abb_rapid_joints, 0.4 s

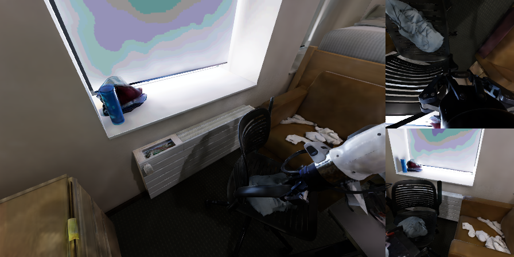R joints 56 21 5 -137 -43 173 54, 227 507 45, 19 22 -96, -73 68 1, 53. Camera 25 890 570, 74 -15 -66, -18 -98 2
MoveAbsJ [56.5,20.9,4.8,-136.6,-42.8,172.6,53.8], vmax, fine, tool0;
g_MoveTo 52.7;

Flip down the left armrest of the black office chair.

MoveAbsJ [54.9,27.9,6.9,-136.6,-41.0,171.4,52.0], vmax, fine, tool0;
g_MoveTo 12.1;
